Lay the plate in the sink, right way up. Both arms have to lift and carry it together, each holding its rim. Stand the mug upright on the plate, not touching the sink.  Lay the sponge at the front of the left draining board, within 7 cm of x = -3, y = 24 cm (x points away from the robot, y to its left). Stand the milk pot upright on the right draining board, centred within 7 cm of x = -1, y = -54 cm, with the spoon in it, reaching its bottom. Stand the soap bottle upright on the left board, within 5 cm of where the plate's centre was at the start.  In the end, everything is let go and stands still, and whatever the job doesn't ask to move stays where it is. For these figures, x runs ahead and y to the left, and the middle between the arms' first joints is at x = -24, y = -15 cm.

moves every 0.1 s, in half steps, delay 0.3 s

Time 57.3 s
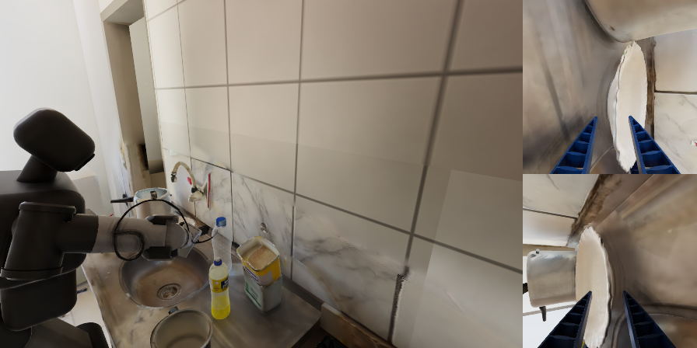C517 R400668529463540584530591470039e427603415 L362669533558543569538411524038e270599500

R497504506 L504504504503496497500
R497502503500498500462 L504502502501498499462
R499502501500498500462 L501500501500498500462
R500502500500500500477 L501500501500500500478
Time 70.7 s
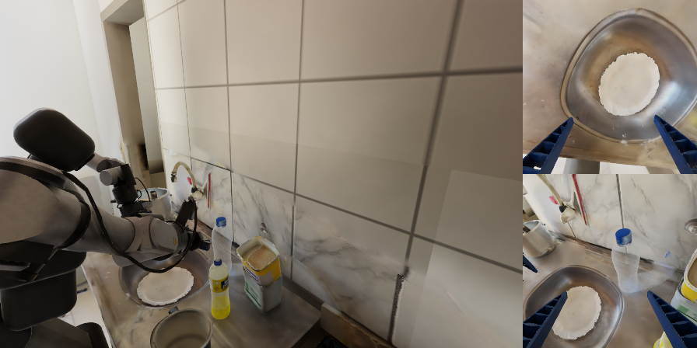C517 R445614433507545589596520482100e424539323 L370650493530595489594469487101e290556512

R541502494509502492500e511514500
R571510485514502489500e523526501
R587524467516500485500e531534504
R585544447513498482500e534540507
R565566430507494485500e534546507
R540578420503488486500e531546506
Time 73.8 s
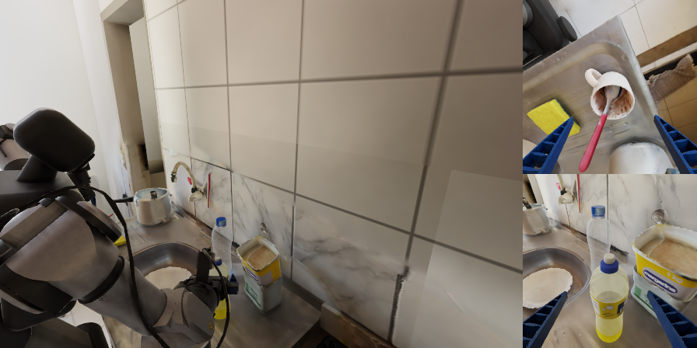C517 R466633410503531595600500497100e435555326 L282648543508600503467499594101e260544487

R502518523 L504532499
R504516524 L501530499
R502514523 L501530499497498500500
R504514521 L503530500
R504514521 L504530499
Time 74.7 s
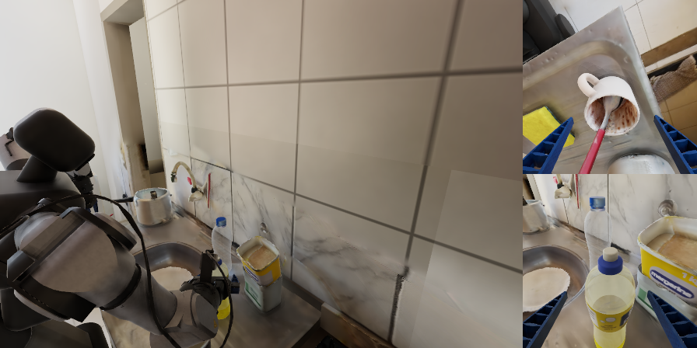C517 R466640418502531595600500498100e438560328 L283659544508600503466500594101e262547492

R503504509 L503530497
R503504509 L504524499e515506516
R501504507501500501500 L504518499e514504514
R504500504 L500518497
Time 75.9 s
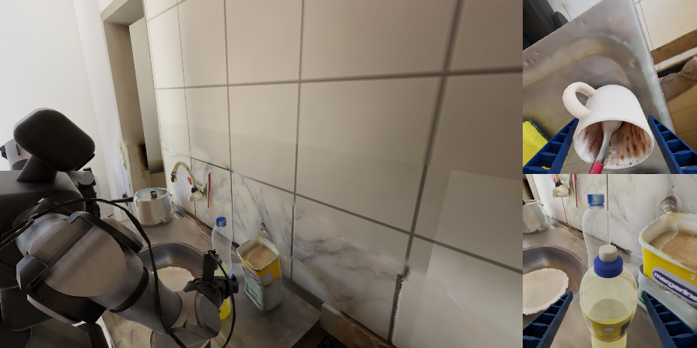C517 R467641420502531595600500498068e440563329 L285669544508600503466500594075e266551497

R500500500500500500460 L500502500500502500460
R500500500500500500460
R494482506503500500490 L507486493
R490466512 L516470488500500503490
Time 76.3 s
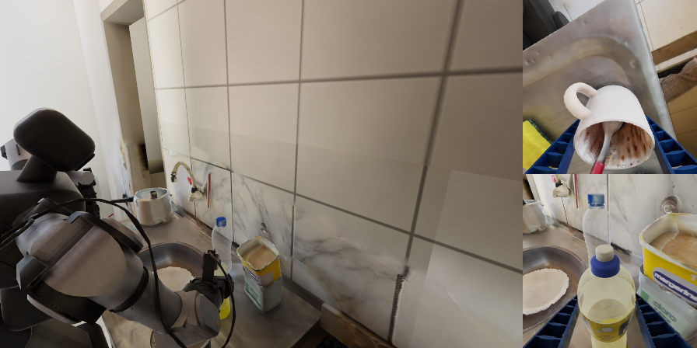C517 R467641420502531595600500498059e440562329 L285669544508600503466500594075e266551497

R477440531510502499490 L532446484504506507490
R466424543514504500490 L546432479505508509490
R450426555518502502490 L560432470505512509490
R443430565520502501490 L567436466507514510490
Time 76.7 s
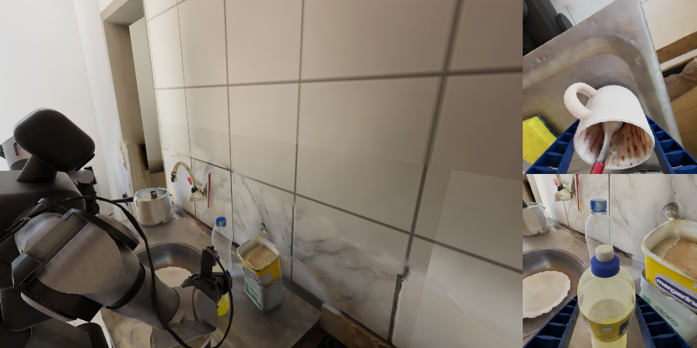C517 R465635423503528596600500497059e439560328 L288664541505600503466499594075e265548495

R437432568520502501490 L573436464507514513490
R437430568521502502490 L572436465508514514490
R437434568521502502490 L573436467510516513490
R435434568521500502490 L574438465508516512490
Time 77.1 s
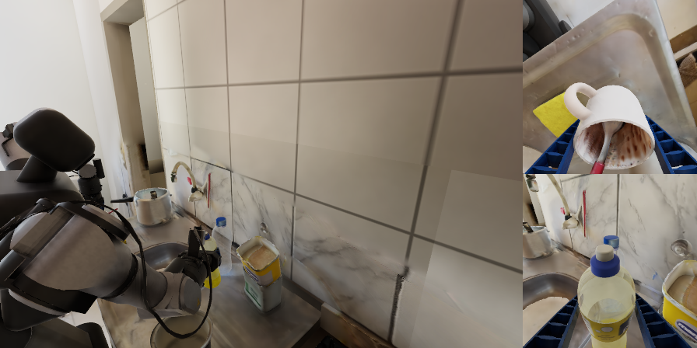C517 R454621435506515599600500494059e438557328 L301651533497600505473494596075e264543490

R435432568521500502490 L576440467508516512490
R436430569523502501490 L574438468508516512490
R448444552518500502490 L560450476508512509490
R459458539514498503490 L547464483506508506490
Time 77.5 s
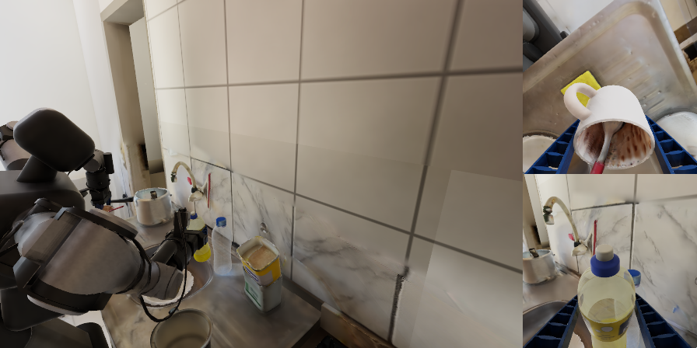C517 R442608449508501600600501492059e440561331 L315639524487599509483488598075e266544493

R483478519507500502490 L523482489
R490490507 L511494497
hold
hold
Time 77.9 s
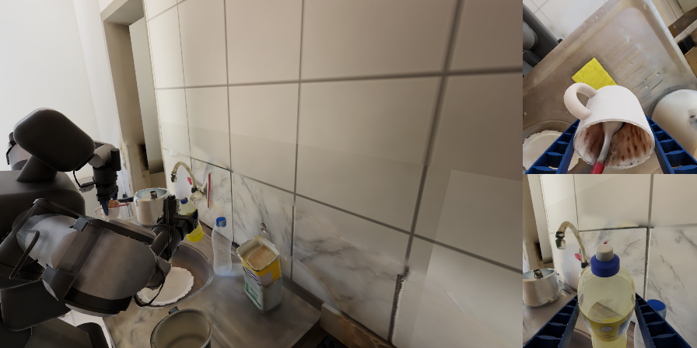C517 R434600457508492599600503492059e444566335 L324631520483598514490484598075e271548500

hold
hold
hold
hold
hold
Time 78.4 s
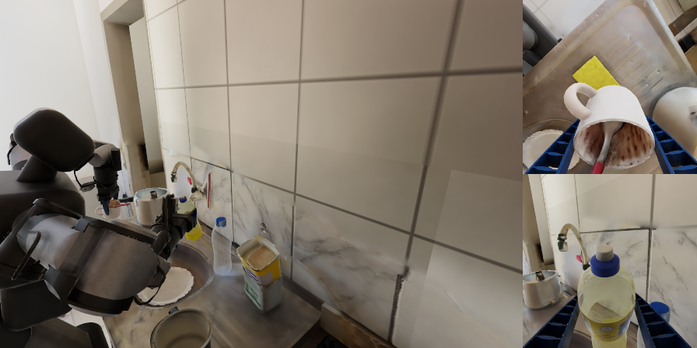C517 R434600457509492599600503492059e445567336 L324631520483598514490484598075e272548500

hold
L506504497e501502501
L524516496496502496490e511510512
L547532494493504490490e522522523
L571548490490506487490e537532536
L589562487488508487490e554544545
L605570477488510487490e571550548
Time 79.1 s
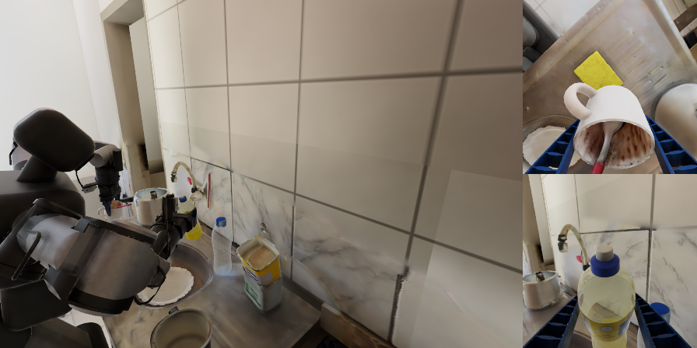C517 R434599457509492599600503492059e445567336 L329634518487599511490488599075e275551504

L614576466488512487490e584552547
L620582452488514487490e597552541
L619586442490516490490e608552532
L614586431493520493490e617550521
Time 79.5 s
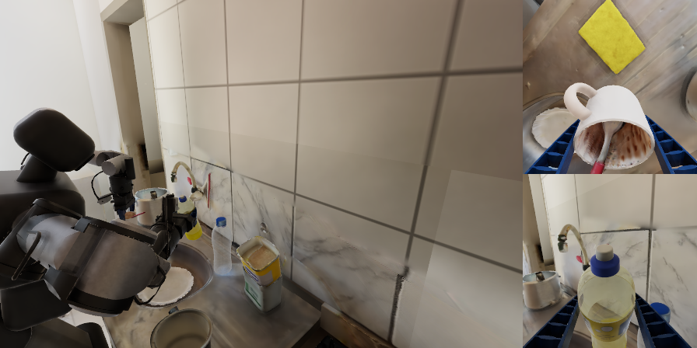C517 R434599457509492599600503492059e445567336 L351649513497600501496499600075e289561512

L605584425494522494490e621546509
L595582423497522494490e622538495
L583578424502524496490e616532483
L567572428504526499490e610528473
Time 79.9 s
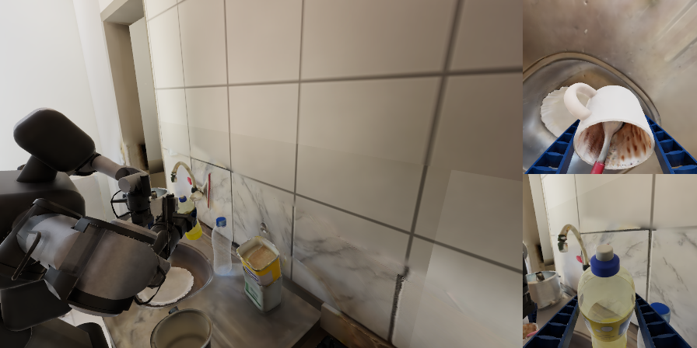C517 R434599457509492599600503492059e445567336 L375666498503600494508506599075e312571517

L557564435506524497490e597522469
L545554446506522497490e581516467
L534542457506520497490e564512469
L525530471506516497490e546508476
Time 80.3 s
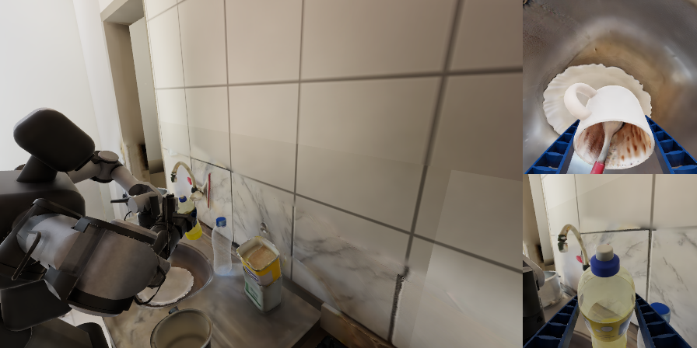C517 R434599457509492599600503492059e445567336 L390681482504600494524505597075e334577513

L514518486504510499490e526504484
L507508499e509500495
L504502504
L503500503
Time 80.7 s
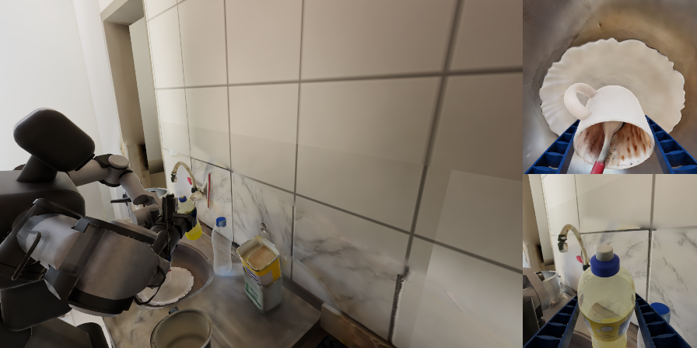C517 R434599457509492599600503492059e445567336 L394688475504600496534503594075e344579508

L504500502
L503500503
hold
hold
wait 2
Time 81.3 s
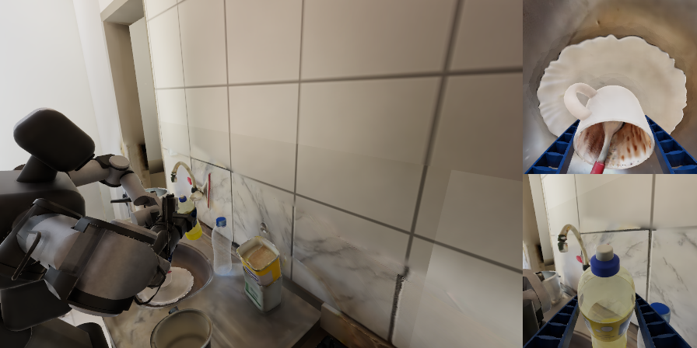C517 R434599457509492599600503492059e445567336 L395688475504600496534502594075e346579507

L506510497
L510522493500500497490
L510528488
L506528489e500540494
L504518493e493536498
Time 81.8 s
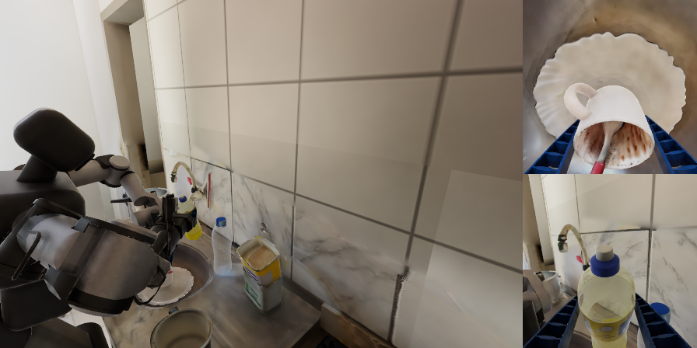C517 R434599457509492599600503492059e445567336 L396690475506600497535501594075e346581507

L500510492
L503510494
L504512493
L503512494
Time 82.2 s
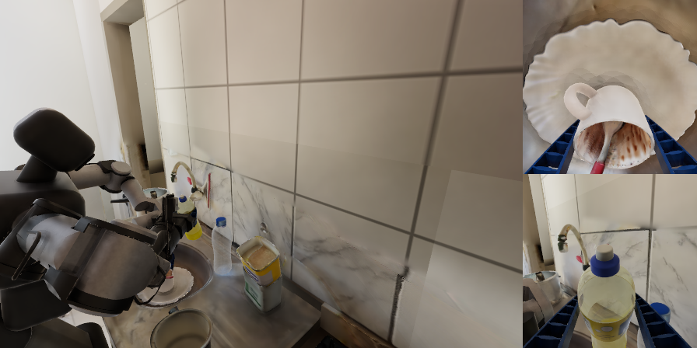C517 R434599457509492599600503492059e445567336 L397694473506600497535501594075e346586506

L502510496e496520498
L500506497500500500524e494516500
L499502496500500500524
L497502497500500500519
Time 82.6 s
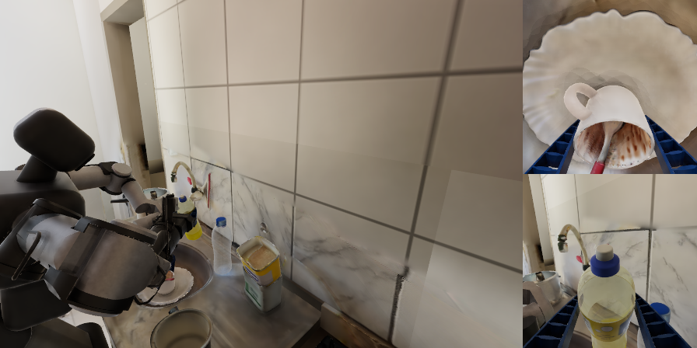C517 R434599457509492599600503492059e445567336 L398696473506600497535501594075e347588505

L497502497
hold
hold
hold
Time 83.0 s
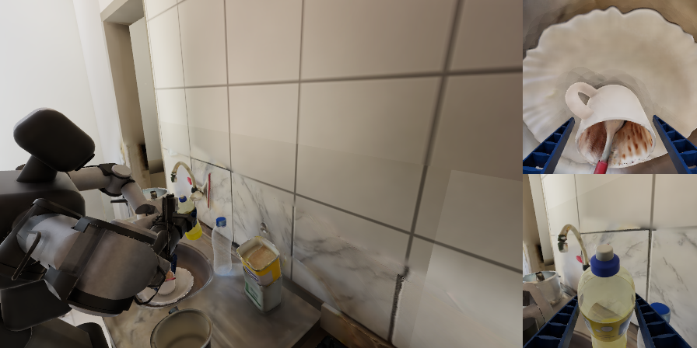C517 R434599457509492599600503492059e445567336 L398696473506600497535501594098e346589505

L497478500
L496456501
L488428514501504499500
L477412522503508500500
L461414540504514502500
L448424550506520500500
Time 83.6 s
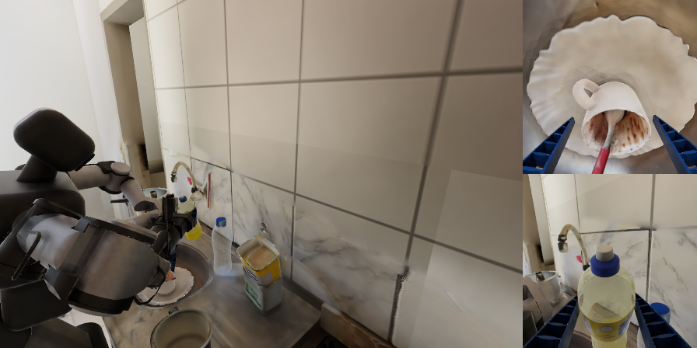C517 R434599457509492599600503492059e445567336 L397688473506600498537500593098e343583508

L436434558507522502500
L431438560507526502500
L429440565508526503500
L428440563508524503500
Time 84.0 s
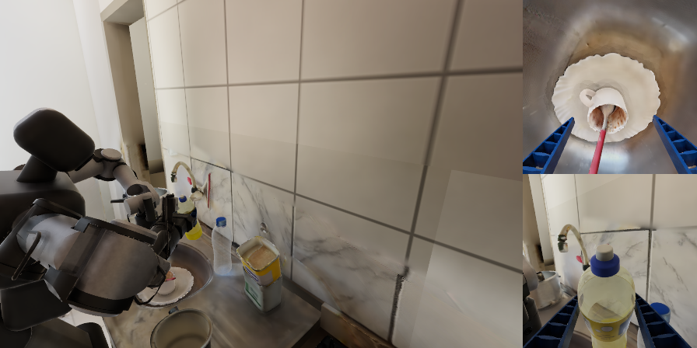C517 R434599457509492599600503492059e445567336 L387672483506600501551496586098e331571513

L429440562507524502500
L429440562507524502500
L429440562507524502500
L429440562507524502500
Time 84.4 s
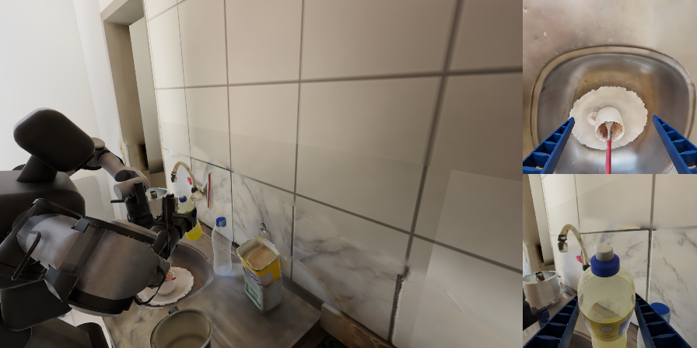C517 R434599457509492599600503492059e445567336 L372660497506600507568491572098e313560515

L432438562508524500500
L433438561507524499500
L431440560506524500500
L431440560507522502500
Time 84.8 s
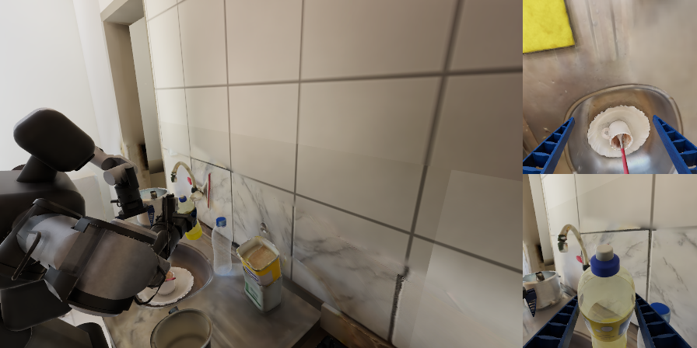C517 R434599457509492599600503492059e445567336 L357647510506599512582488555098e292553511

L433438561507522499500
L435438562507524499500
L448452550506516500500
L465464533503510497500
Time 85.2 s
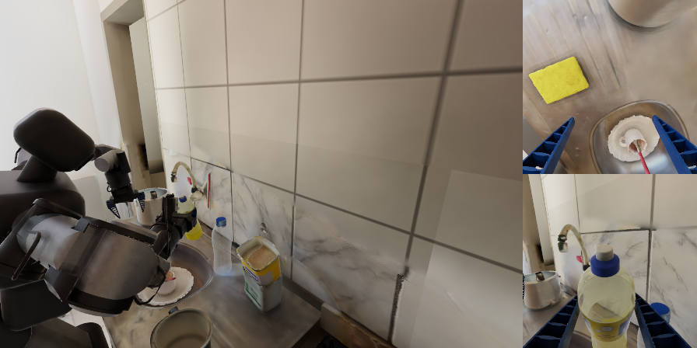C517 R434599457509492599600503492059e445567336 L343635523508598516593487536098e275550503

L484482512500506497500
L496494501
L502498496
L502498496
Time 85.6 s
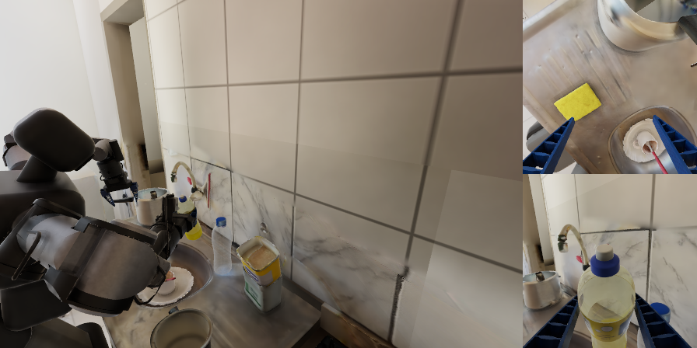C517 R434599457509492599600503492059e445567336 L334628532510598520596485526098e267550497

L502500496
hold
hold
hold
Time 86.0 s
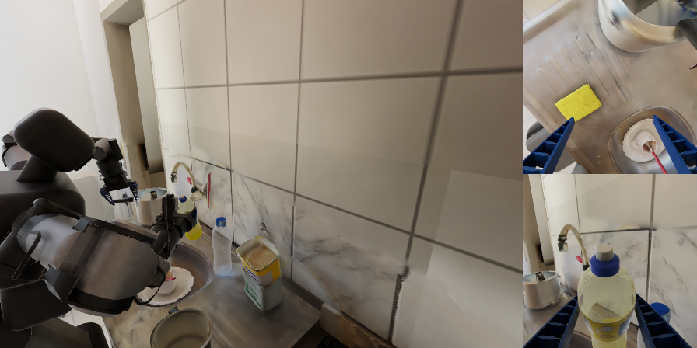C517 R434599457509492599600503492059e445567336 L334627531510598519596485526098e266550497

R496500504500498500490e501502501
R483504514501492501490e505510509
R461510526501482501490e512522519
R441514540501472501490e518532530
R427518548501466501490e520540542
R414526554499462499490e521548551
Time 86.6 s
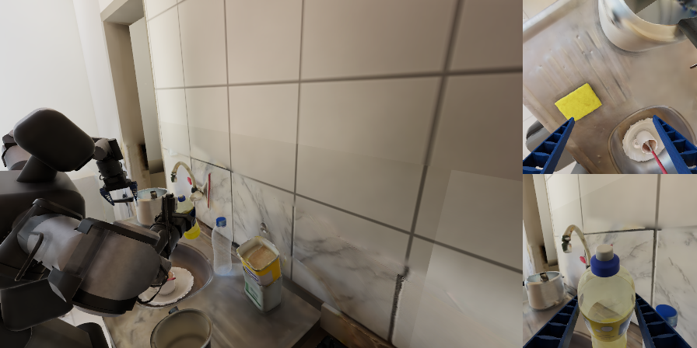C517 R430600460502491600600504498059e446570338 L334627531510598519596485526098e266550497

R407536558494460497490e520556561
R404542561493460496490e517560573
R408552566490462493490e512562582
R413560571488468490490e503562591
